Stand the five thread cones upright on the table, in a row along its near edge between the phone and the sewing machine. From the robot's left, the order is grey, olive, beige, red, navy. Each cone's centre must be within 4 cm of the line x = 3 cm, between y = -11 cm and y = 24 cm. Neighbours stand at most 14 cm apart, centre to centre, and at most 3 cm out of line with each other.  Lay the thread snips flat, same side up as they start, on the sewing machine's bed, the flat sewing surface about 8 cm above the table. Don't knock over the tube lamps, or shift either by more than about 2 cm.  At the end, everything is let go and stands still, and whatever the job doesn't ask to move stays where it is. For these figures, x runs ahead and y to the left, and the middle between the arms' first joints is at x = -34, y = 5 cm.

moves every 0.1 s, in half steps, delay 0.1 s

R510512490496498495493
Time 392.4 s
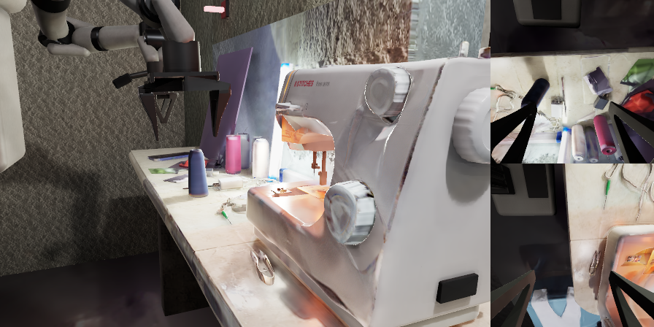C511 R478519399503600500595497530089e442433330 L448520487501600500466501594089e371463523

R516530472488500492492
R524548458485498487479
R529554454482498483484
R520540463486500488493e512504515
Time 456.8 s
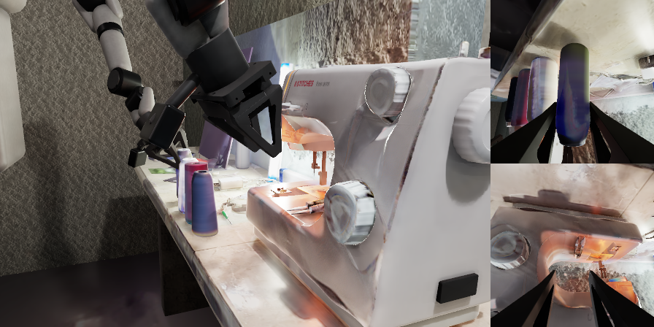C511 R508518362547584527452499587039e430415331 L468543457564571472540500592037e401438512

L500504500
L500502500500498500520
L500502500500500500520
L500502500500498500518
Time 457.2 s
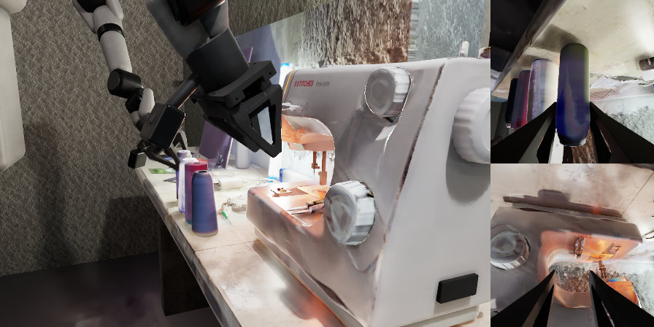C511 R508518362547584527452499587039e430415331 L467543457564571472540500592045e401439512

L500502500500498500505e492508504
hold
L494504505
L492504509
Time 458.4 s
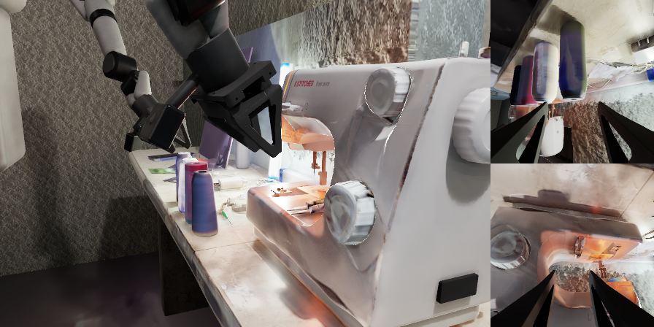C511 R508518362547584527452499587039e430415331 L466533458565571472540499592061e395431513

hold
L504500501500498500500e499502502
L525496502499492497500e503512502
L553488507500482490500e507522504
L578484517498474484500e508534506
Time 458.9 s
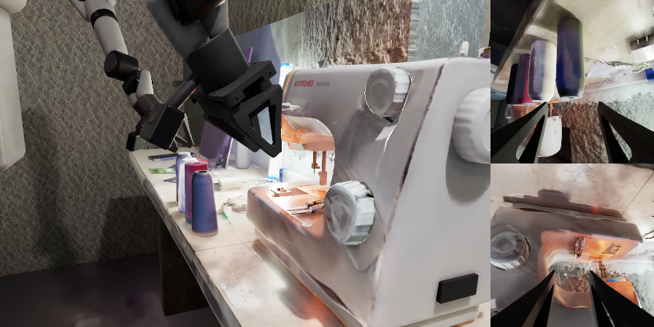C511 R508518362547584527452499587039e430415331 L469532458567570475537498593061e396432513

L589484526496466485500e510546507
L601482540495458482500e510556507
L602482557495452482500e510564507
L594490576495444487500e507572504
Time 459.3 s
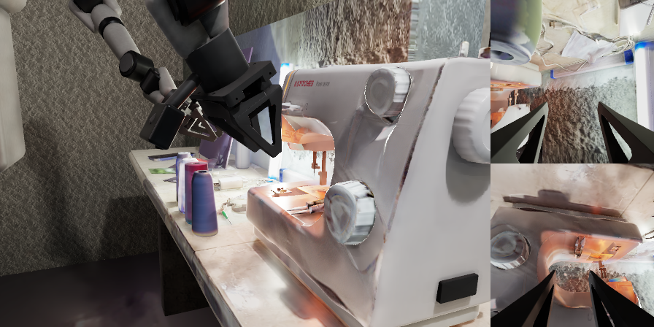C511 R508518362547584527452499587039e430415331 L489526465580560493512497599061e397441515

L583494595493438488500e503576502
L566504610494436491500e500578500
L539518624493434496500e494580498
L517528632493432500500e489578495
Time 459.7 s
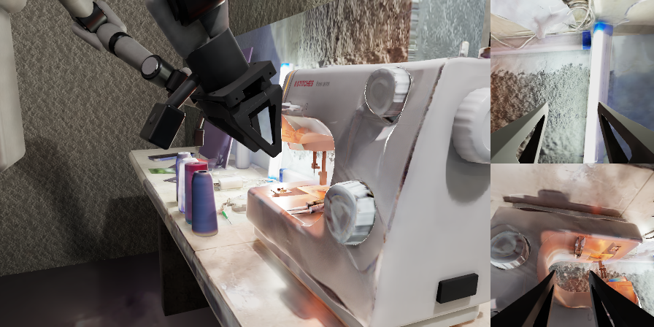C511 R508518362547584527452499587039e430415331 L505523488581552528467500594061e397455516

L493538635493432503500e486574493
L472546631493436507500e484568492
L456550618492440509500e480562491
L449546600493448507500e481554489
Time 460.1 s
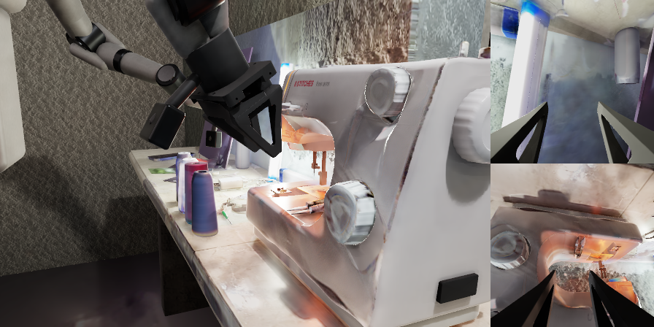C511 R508518362547584527452499587039e430415331 L504527518559554561428502569061e393468515

L448546576494458508500e482544490
L456540555494468508500e487534491
L473524530495480504500e493522493
L491510506497492501500e498510496
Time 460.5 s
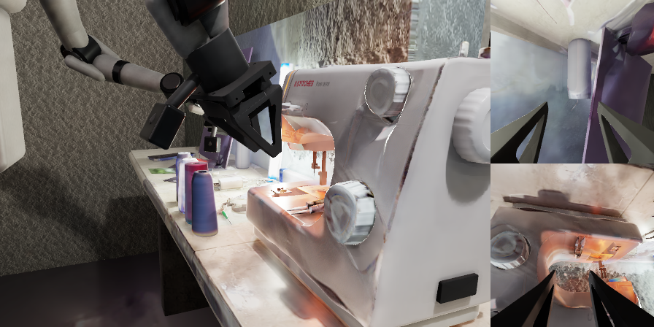C511 R508518362547584527452499587039e430415331 L494534534538558572412499547061e390475514

L501506496
L503502495
L502500497
L502500497
L502500497
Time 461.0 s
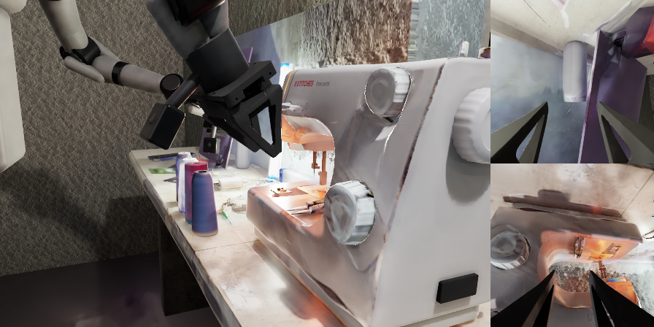C511 R508518362547584527452499587039e430415331 L493535534536558573411499546061e390476514

L503500495
hold
hold
hold
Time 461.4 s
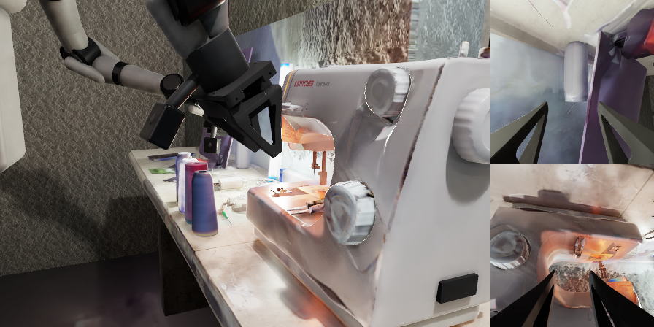C511 R508518362547584527452499587039e430415331 L494535534536558573411499545061e391477513

hold
L508510503500484500500
L515516506500470500500
L526516498499466497500
L529510496499466497500
L528510497499466497500
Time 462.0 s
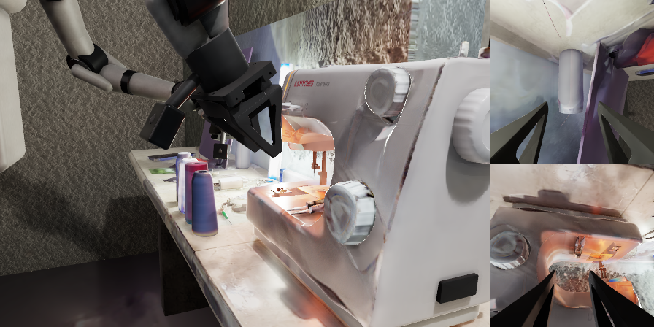C511 R508518362547584527452499587039e430415331 L495540535519559578403498525061e398482507

L530506499502466497500
L533502498502466497500
L534504496499466497500
L525504502499480497500
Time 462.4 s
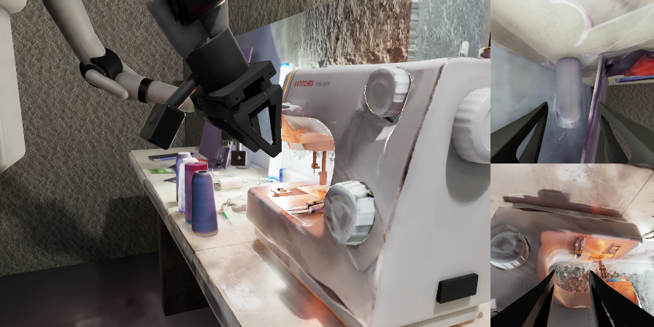C511 R508518362547584527452499587039e430415331 L498544537498559581400498499061e410486496

L519500508
L510500517
L505500521
L507498514
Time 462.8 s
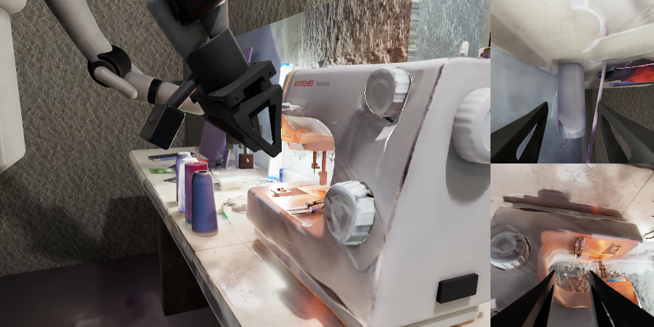C511 R508518362547584527452499587039e430415331 L499547538492560580400498492061e417486490

L509494511
L511494512e509486504
L510494514e511484502
L510494510
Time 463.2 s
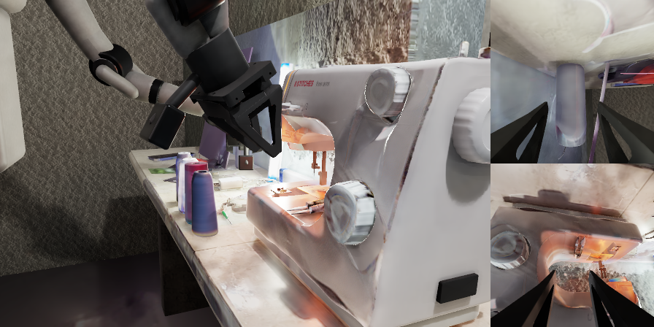C511 R508518362547584527452499587039e430415331 L499548541492559580400498492061e418485490

L511494505
L508496503
L508494503
L508492503
